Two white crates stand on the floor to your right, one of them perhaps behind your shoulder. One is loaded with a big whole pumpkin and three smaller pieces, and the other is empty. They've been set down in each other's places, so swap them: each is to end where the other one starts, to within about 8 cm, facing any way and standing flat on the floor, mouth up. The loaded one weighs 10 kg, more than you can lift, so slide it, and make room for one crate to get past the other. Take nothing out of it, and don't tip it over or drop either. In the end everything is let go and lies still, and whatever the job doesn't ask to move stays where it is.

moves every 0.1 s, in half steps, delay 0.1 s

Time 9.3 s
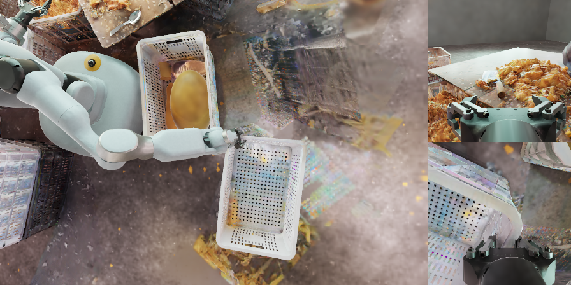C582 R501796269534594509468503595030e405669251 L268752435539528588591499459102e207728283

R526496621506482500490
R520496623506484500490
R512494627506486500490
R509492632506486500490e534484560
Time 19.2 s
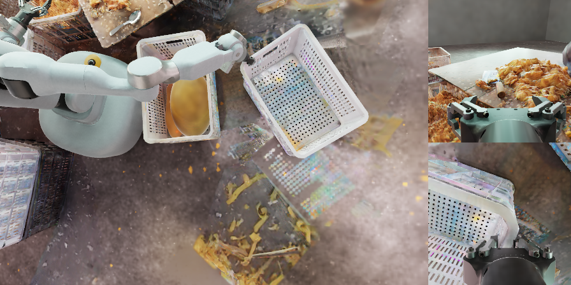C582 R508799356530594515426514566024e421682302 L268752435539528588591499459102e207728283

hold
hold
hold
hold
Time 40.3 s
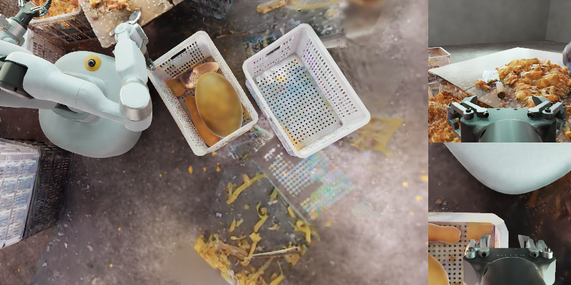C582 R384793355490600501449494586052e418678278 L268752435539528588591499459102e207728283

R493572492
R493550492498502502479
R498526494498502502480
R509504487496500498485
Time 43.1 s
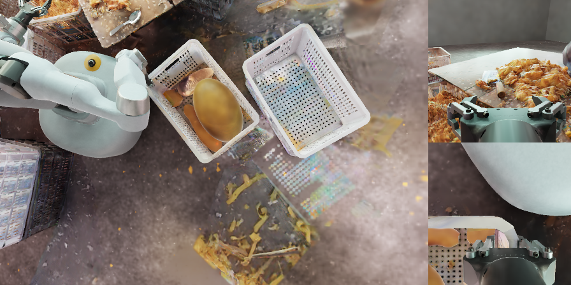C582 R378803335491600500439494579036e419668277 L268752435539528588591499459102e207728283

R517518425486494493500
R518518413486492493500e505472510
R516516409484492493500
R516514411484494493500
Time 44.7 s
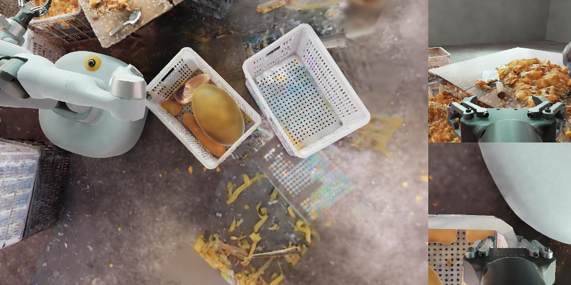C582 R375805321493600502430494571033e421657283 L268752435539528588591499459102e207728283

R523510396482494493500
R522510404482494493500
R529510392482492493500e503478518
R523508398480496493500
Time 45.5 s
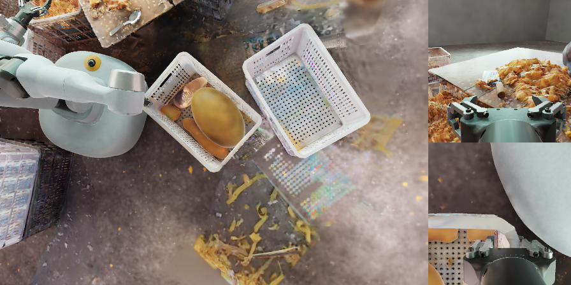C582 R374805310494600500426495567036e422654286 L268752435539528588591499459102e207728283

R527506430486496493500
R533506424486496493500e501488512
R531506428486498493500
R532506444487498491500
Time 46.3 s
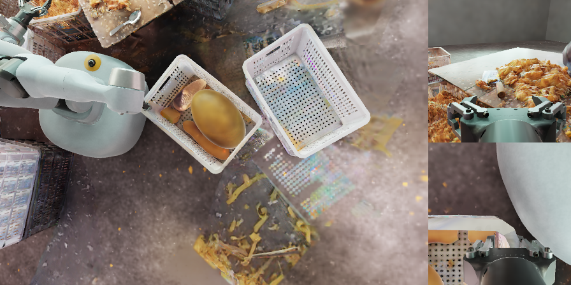C582 R374806307493600499424495565035e422653286 L268752435539528588591499459102e207728283

hold
R502500498
R504500496
R504500496
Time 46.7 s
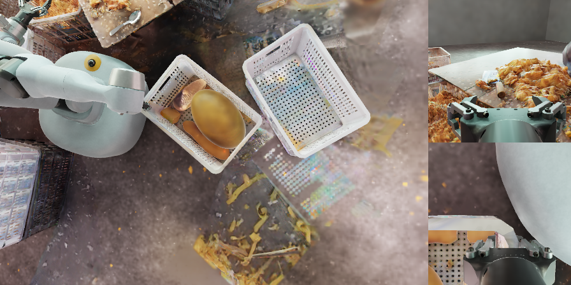C582 R373806307493600499424495565032e422653286 L268752435539528588591499459102e207728283

R504500496
R504500496
R504502496
R504502496
R504500496
R504500496
R504500496
R504500496
R504490496498500500529
R504478496498500500529
R498450502500500500520
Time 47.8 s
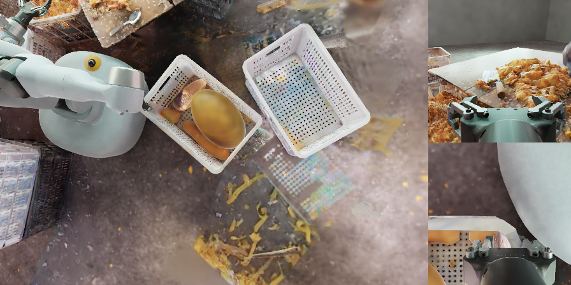C582 R375804305494600498424497565055e422649290 L268752435539528588591499459102e207728283

R490428507502500502505
R495404508502502502500
R499390510502504500500
R516410529504522496500
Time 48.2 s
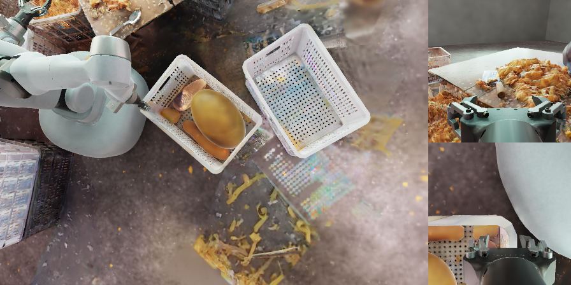C582 R376787306494600499426497567060e419632300 L268752435539528588591499459102e207728283

R531438544506542496500
R544468559508548495500
R548484563510548495500
R553494569510550495500
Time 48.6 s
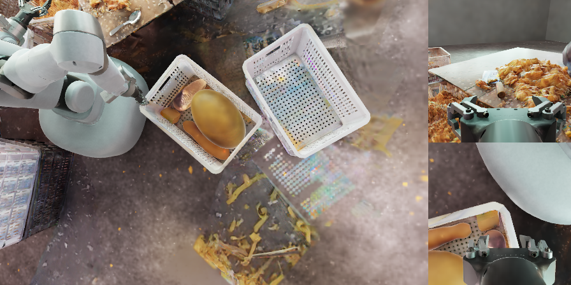C582 R383779314498600502452497588060e413618302 L268752435539528588591499459102e207728283

R557498568510550497500
R559500576512548499500
R563500580512548501500
R568500582510548503500
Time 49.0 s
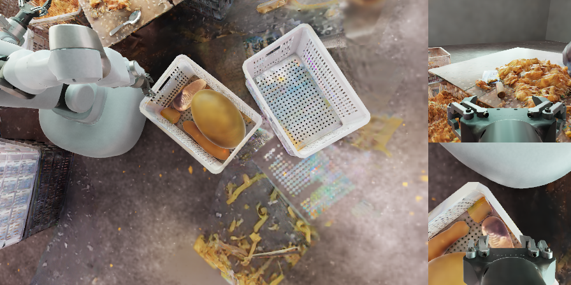C582 R395779326500600506488494599060e413619295 L268752435539528588591499459102e207728283

R572500583508548503500
R576502587508548503500
R576502589508548505500
R576504587506548506500
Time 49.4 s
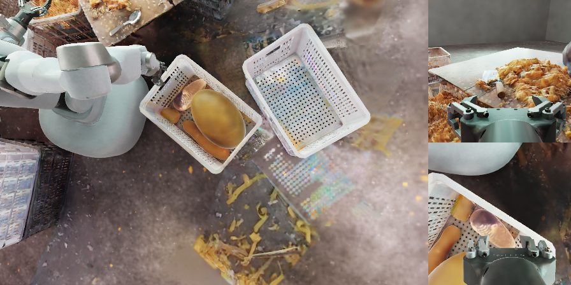C582 R409780339499600508524492597060e415626289 L268752435539528588591499459102e207728283

R578504587504548506500
R569506580504542506500
R565506574502538504500
R550506559502532502500
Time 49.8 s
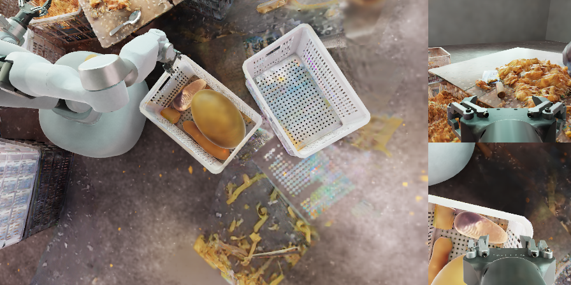C582 R423781352497600507553495585060e419638285 L268752435539528588591499459102e207728283

R538506552502526502500e509558491
R524504532502518502500
R518504525502512500500
R507502514
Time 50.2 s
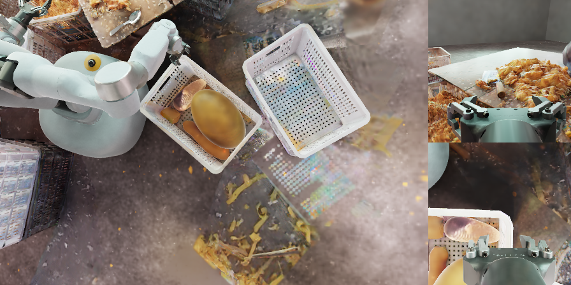C582 R429782358498600508564496577060e421647284 L268752435539528588591499459102e207728283

R501500512
R501498508
R498500506
R498500506
R498500504
R498500504
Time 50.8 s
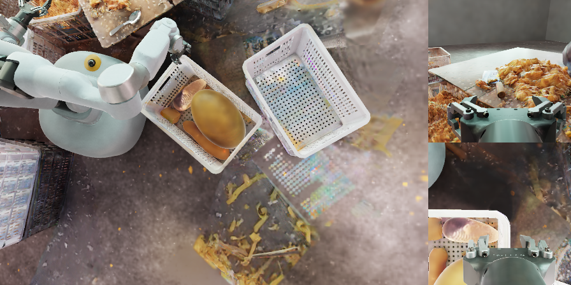C582 R429782359498600508565495576060e421649283 L268752435539528588591499459102e207728283

R496500502
hold
hold
hold
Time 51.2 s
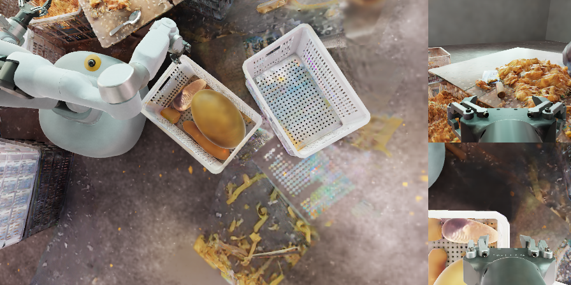C582 R429782359498600509565495576060e421653282 L268752435539528588591499459102e207728283

hold
R498526504500500500496
R497552508
R492564507502502504491
R495560510502502504493
R499562508
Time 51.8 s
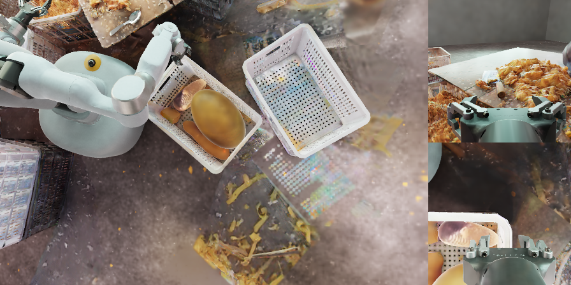C582 R428794359498600508564495577052e420667279 L268752435539528588591499459102e207728283

R497564514
R498544506502502500479
R498524500502502502480
R493504488498500502485
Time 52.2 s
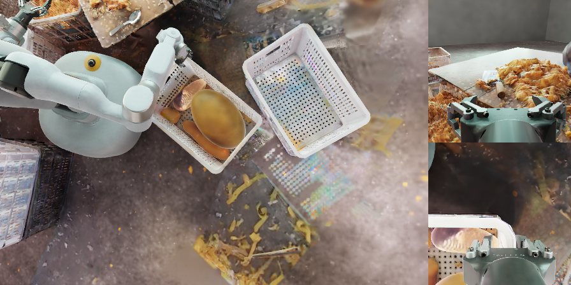C582 R428802361497599510565494576034e417680277 L268752435539528588591499459102e207728283

R484502473494500504500
R475506462490500505500
R469516452486500507500e500494498
R460522443485498509500
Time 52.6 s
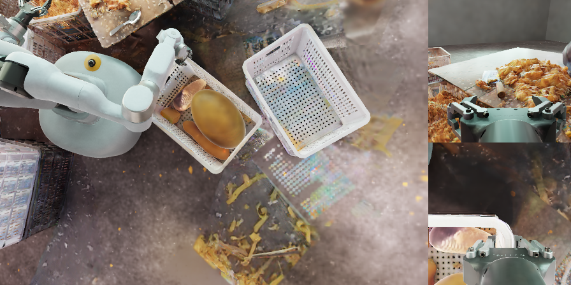C582 R427802361498599510565494576034e418679277 L268752435539528588591499459102e207728283

R460530439485500511500
R456530437485498511500
R451526433485498509500
R447526429485496509505
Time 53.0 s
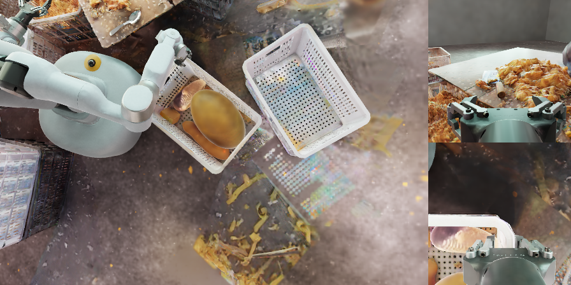C582 R426802360498599510564494577036e418677277 L268752435539528588591499459102e207728283

R445522425485496511500
R440522418483496511500e506468498
R438522416483494509500
R449526425484496507500
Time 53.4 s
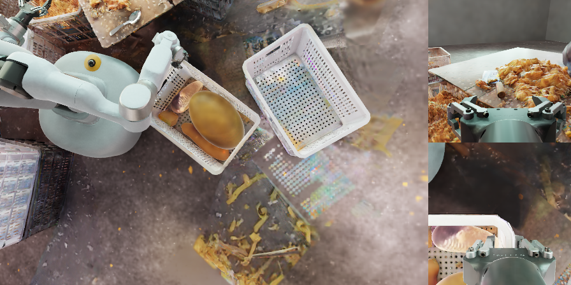C582 R423801358496600509563496578033e419673277 L268752435539528588591499459102e207728283

R438528412484494507500e506462502
R436524412483492509500
R444522418483494509500
R433522402483492511500e509448511
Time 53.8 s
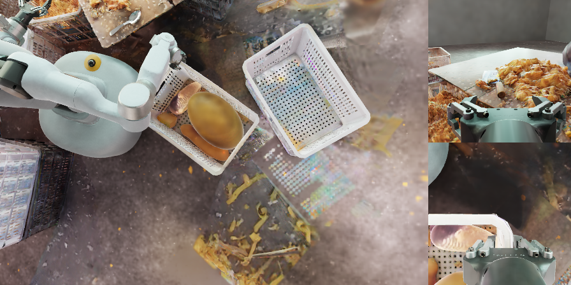C582 R421801357497599510561494579032e419671277 L268752435539528588591499459102e207728283

R425522395481492511500e509444515
R433524392479490509500
R411524370477488514500e513422521
R430518388477490510500
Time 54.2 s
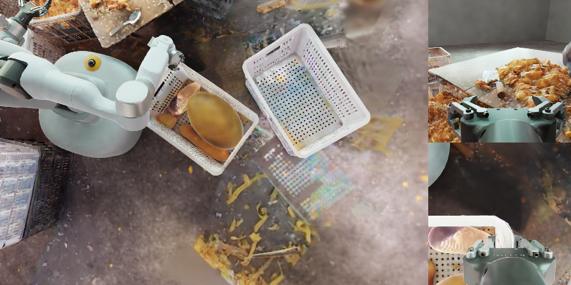C582 R420801358498599514560490580032e419668278 L268752435539528588591499459102e207728283

R423520369471492512500e512432525
R439518390477490510500e507452522
R436516382477490510500e508440524
R422516357473488512500e512418531
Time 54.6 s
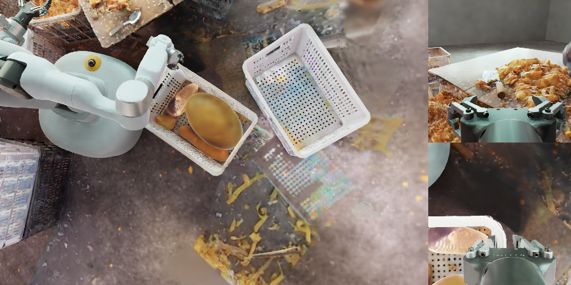C582 R415801355496599513558492581033e420667278 L268752435539528588591499459102e207728283

R440514380475490510500
R426514357471490512500e510420533
R442518384474492508500
R430520358471492512500e508436532
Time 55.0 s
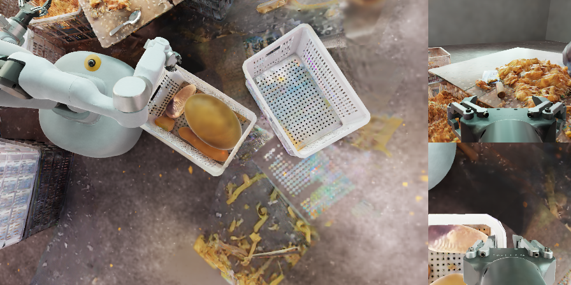C582 R413801353497599512556492583032e420663280 L268752435539528588591499459102e207728283

R442516384475494510500
R441522366471496512500e506450528
R453520389476494508500
R439522360471492510500e506446530
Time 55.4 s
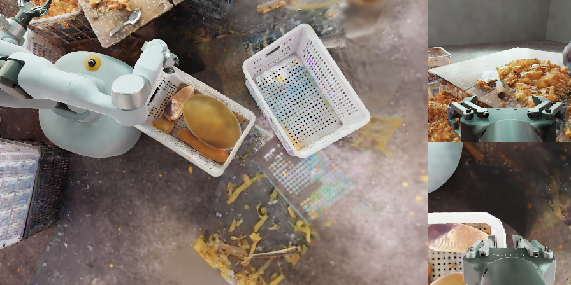C582 R411801350496599512555492583032e421660281 L268752435539528588591499459102e207728283

R450518387476492508500
R443522361471494510500e506452528
R453518389476494508500
R443520359471494510500e504450532
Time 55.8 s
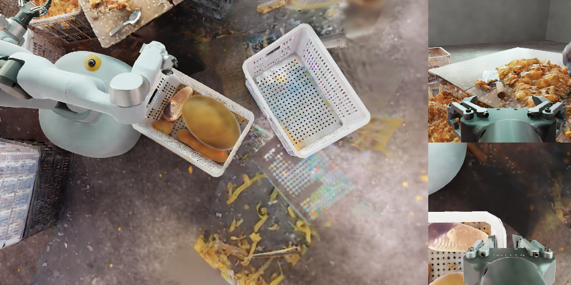C582 R409801349496599512553492585032e421658281 L268752435539528588591499459102e207728283

R452518385476494508500
R500500500500500500500
R500500500500500500500
R486502467
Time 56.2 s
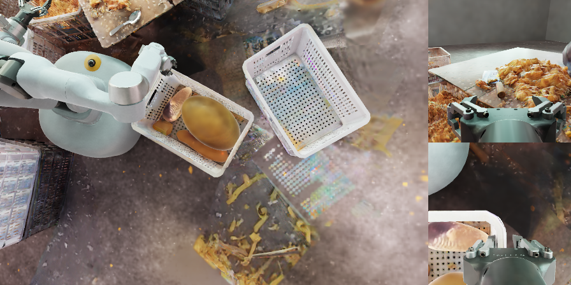C582 R409801351496599514553490584032e421656282 L268752435539528588591499459102e207728283

R490502473
R497502490
R497502492
R497502492
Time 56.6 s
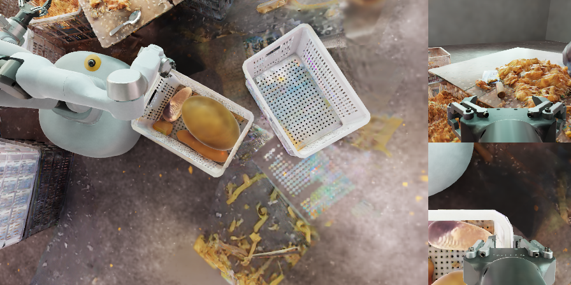C582 R408801348496599513552491585031e421658282 L268752435539528588591499459102e207728283

R493510490488500505500
R489512491479498509500
R488514497475502514500
R484514501477504514500
R479506487483504511500
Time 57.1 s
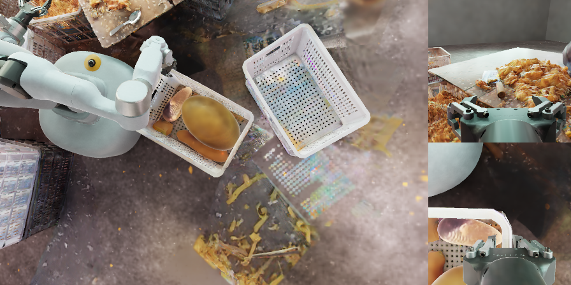C582 R408802347491599496550508586032e419669277 L268752435539528588591499459102e207728283

R476498474489502509500
R475498458488500507500
R472510446486500507500
R465512428483500509500e502486498
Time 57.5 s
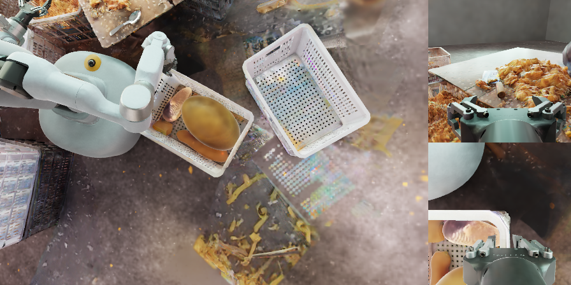C582 R408802347489599495552510585032e418675277 L268752435539528588591499459102e207728283

R467516422481500509500
R456514405477500512500e504476500
R460510414480498507500
R449512393477498510500e506462502
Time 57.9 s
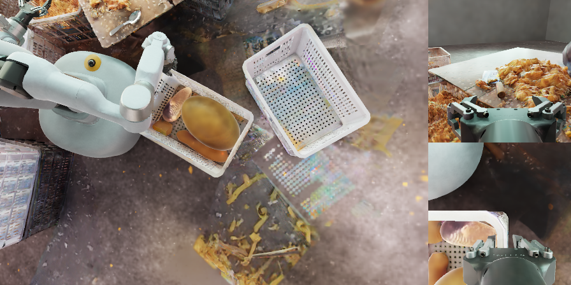C582 R407802347489599496551509585032e418675277 L268752435539528588591499459102e207728283

R455512403478496507500
R437510372475494510500e510442505
R442510378477492510500e511442509
R446512381476492508500
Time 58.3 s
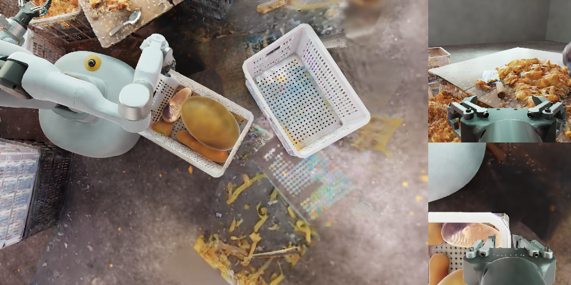C582 R407802349489599497551508586033e419672277 L268752435539528588591499459102e207728283

R432510356473492510500e513424513
R446508377474490508500
R434506352471490510500e513422517
R448504375472492508500
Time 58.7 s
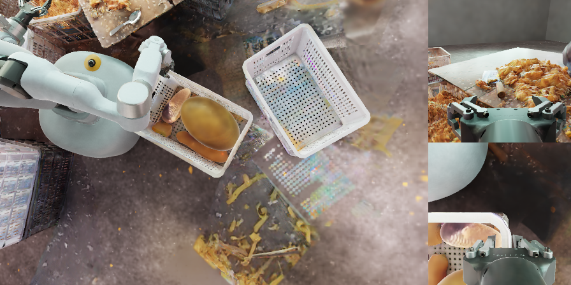C582 R404802346490600498548506588034e419669277 L268752435539528588591499459102e207728283

R443508363471494510500e509444519
R445506367473492510500e510442523
R451506365472492508500e507448518
R453508369474492506500e507446518
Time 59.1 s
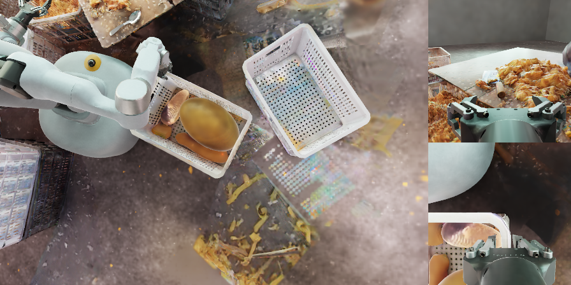C582 R403802346489599498548507588032e420666279 L268752435539528588591499459102e207728283

R442508344470492508500e510426525
R453502365472492508500e507442522
R441502336468492508500e512418529
R453502365470494508500
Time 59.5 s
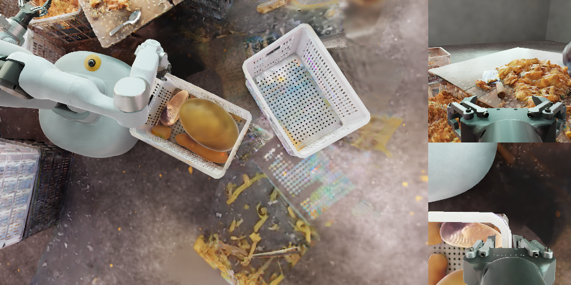C582 R402802345490599500546505589033e420664279 L268752435539528588591499459102e207728283

R445500337466494508500e508426530
R452500355468494508500e508440526
R457504365470492506500e506452524
R447500333466492508500e508424534
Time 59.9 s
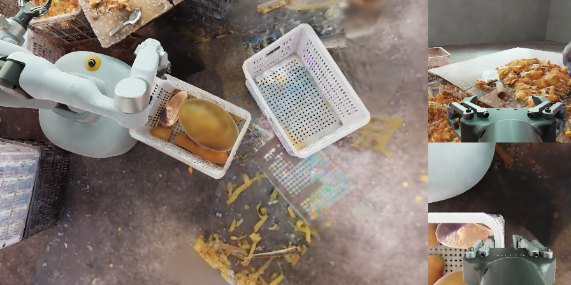C582 R400801341490599499545506589033e420663280 L268752435539528588591499459102e207728283

R455502365470492508500e506454526
R455506361470492506500
R447504329464492506500e508436534
R457504359468494506500e506458526
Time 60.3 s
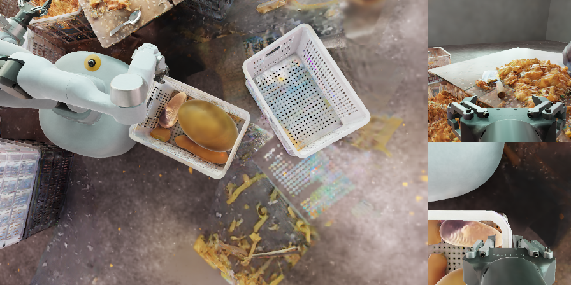C582 R399802343489599500544505590033e421658281 L268752435539528588591499459102e207728283

R446500321462490507500e509426540
R448496325464490506500e509420542
R456500349466492506500e506446534
R461506358468492506500e504466524
